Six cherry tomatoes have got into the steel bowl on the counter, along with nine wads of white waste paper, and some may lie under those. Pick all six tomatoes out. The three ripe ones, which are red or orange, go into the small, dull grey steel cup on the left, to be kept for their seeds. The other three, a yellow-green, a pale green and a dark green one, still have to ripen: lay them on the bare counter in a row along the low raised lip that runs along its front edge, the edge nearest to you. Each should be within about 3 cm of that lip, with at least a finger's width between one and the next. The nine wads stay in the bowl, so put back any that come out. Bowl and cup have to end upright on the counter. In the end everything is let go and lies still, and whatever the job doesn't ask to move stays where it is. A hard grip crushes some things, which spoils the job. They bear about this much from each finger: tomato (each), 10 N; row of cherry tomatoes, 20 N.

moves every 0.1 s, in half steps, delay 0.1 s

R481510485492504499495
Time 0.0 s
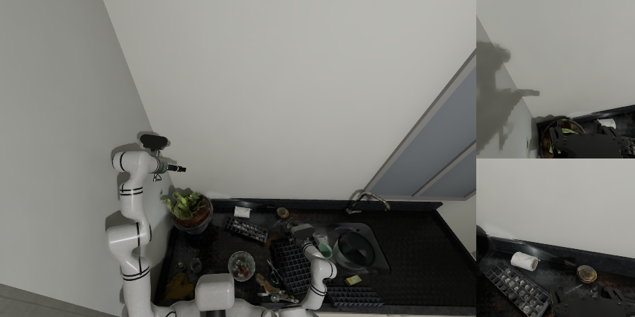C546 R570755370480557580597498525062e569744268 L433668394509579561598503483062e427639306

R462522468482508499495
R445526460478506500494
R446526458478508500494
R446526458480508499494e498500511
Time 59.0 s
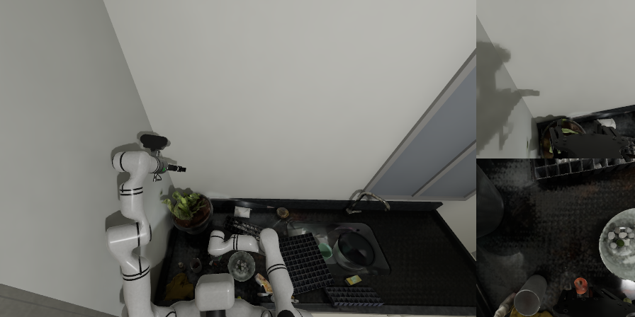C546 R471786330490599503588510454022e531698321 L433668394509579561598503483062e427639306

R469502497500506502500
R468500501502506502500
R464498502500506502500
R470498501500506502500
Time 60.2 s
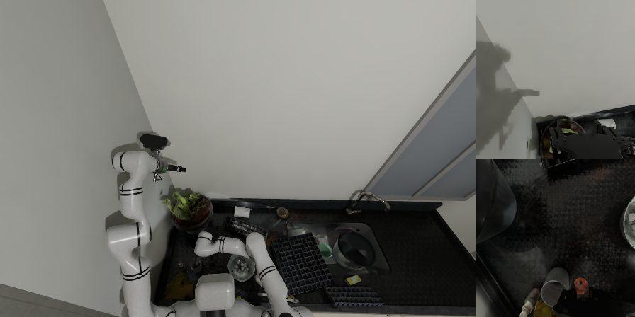C546 R458787330488599505583513445022e519698317 L433668394509579561598503483062e427639306

R498496502
R498496502
R498496502
hold
hold
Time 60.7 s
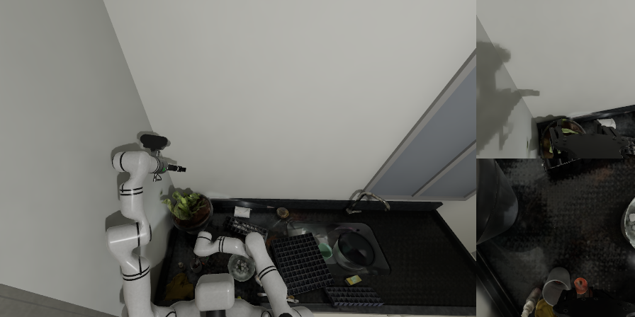C546 R457787330488599505583513445022e518697317 L433668394509579561598503483062e427639306

hold
R478500502500506502500
R456500503501512504500
R443508499501514504500
R445514497499512504500
R453514496499508504500
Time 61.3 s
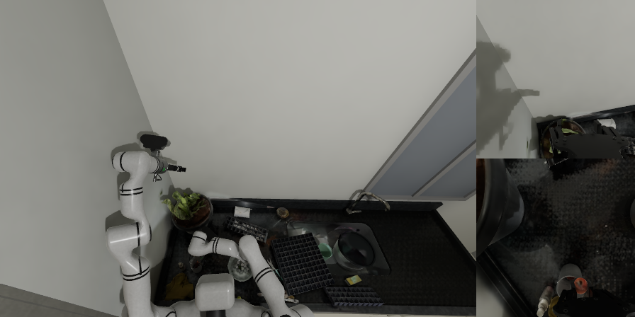C546 R449787332486599507577515438022e512697314 L433668394509579561598503483062e427639306

R475522496
R491528495
R499528496
R500524498e488500490
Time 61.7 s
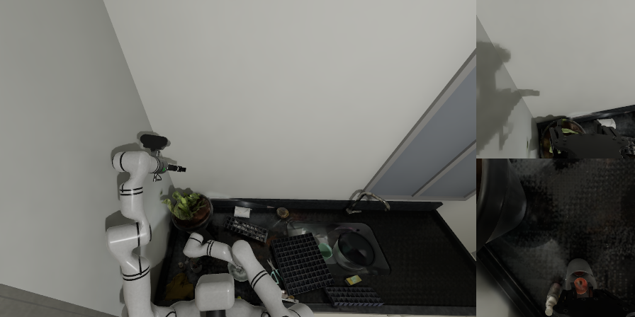C546 R444790332484598507575517437022e506699310 L433668394509579561598503483062e427639306

R500516498e491496493
R498510498
R500514500
R502518498
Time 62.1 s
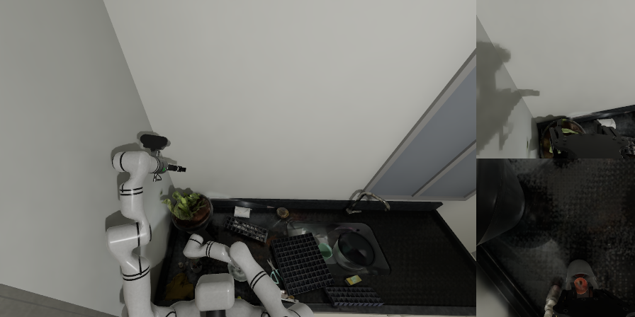C546 R444793332484598507575517437022e505699309 L433668394509579561598503483062e427639306

R502518498
R502516500
R504510499500500498506
R502506498500500498506
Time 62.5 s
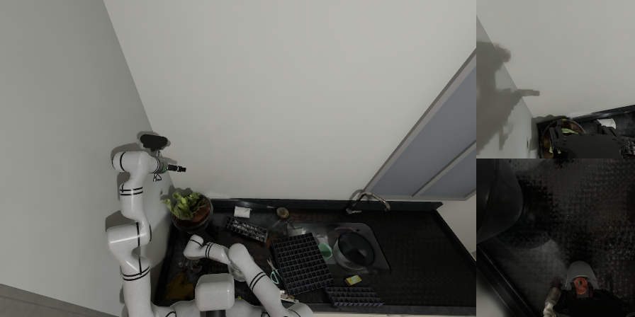C546 R444796332484599507576516437023e504700308 L433668394509579561598503483062e427639306

R499502496
R501502496
R502502498
hold
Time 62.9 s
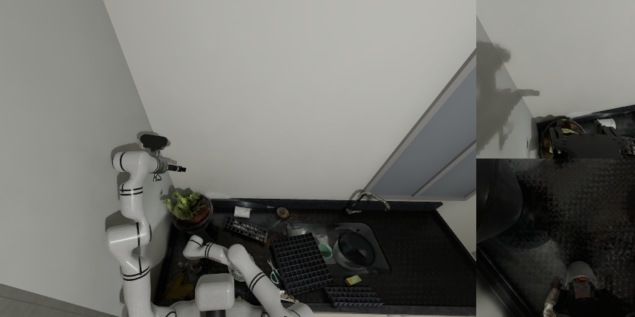C546 R444796332485599507576516437028e504700307 L433668394509579561598503483062e427639306

hold
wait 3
R502482500
R502464500
R513444504500510500500
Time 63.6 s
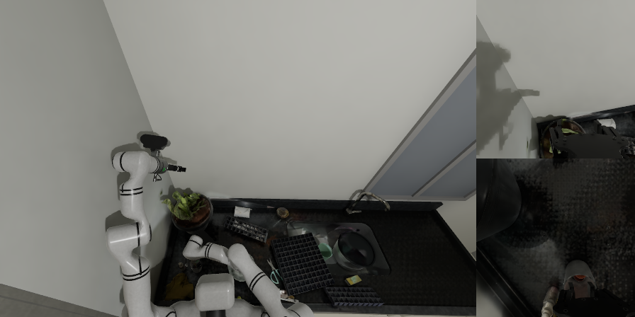C546 R444794331485599506576515437028e505699308 L433668394509579561598503483062e427639306

R521436503498520500500
R548462506498526498495
R566490509497534496495
R548500508497520496500
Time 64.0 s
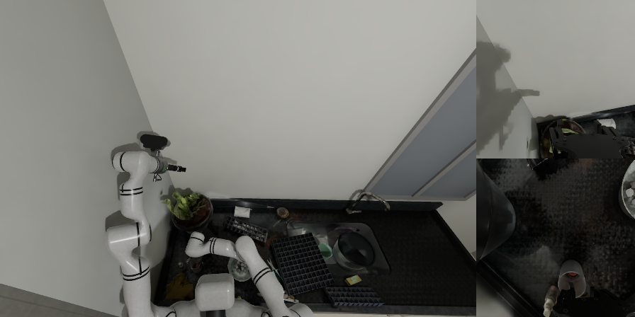C546 R451786331487599507564513424025e511694314 L433668394509579561598503483062e427639306

R546502507498518498500
R559506502498528498500
R556508505497522496500e544492519
R554506507498522498500e543492517
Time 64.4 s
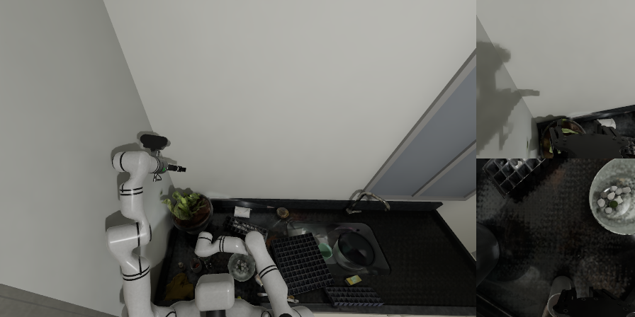C546 R462787331491599506551510414023e520695318 L433668394509579561598503483062e427639306

R561506504498530498500
R554506505498522498500
R554506505498522498500
R566508505497528496500
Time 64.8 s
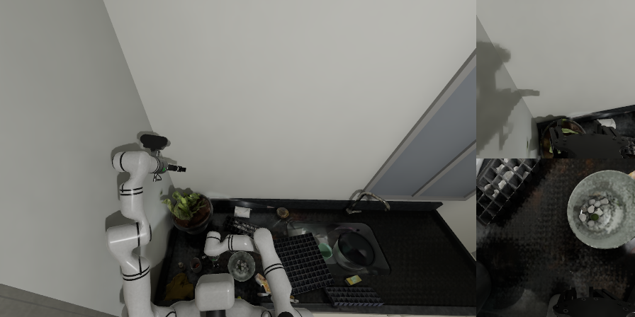C546 R472789331493600505535507407023e528694321 L433668394509579561598503483062e427639306

R556508505497522496500
R556506505498524498500
R561508504498528498500
R556508507497522496500e547518500
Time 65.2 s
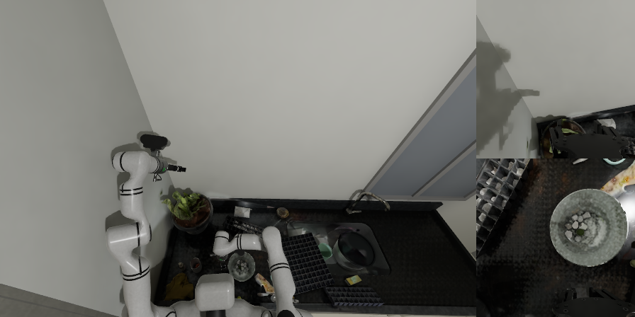C546 R484791331496600504517505402023e537695322 L433668394509579561598503483062e427639306

R545510505498520498500e538522498
R538514500496522499500
R536512500498520498500
R529508503498516498500
